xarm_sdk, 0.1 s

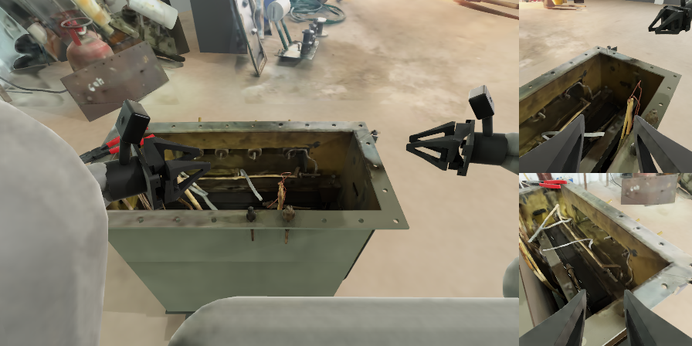R 472 -254 751, 50 81 -31, 84 -53 -3, 30. L 375 164 793, 54 -82 -19, -83 -55 0, 40. Base. Camera 63 59 1086, 70 0 -72, 1 -100 0
right.set_servo_cartesian([472.0, -253.9, 751.3, -174.5, -71.9, 52.4])
right.set_gripper_position(288)
left.set_servo_cartesian([375.0, 163.6, 793.4, 178.8, -78.9, -55.2])
left.set_gripper_position(380)
base.move(0.0, 0.0, 0.0)

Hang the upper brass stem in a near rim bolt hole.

right.set_servo_cartesian([492.9, -245.5, 737.4, -174.0, -70.2, 51.2])
right.set_gripper_position(280)
left.set_servo_cartesian([373.5, 180.1, 799.9, 176.4, -79.5, -55.1])
left.set_gripper_position(397)
base.move(0.0, 0.0, -0.1)
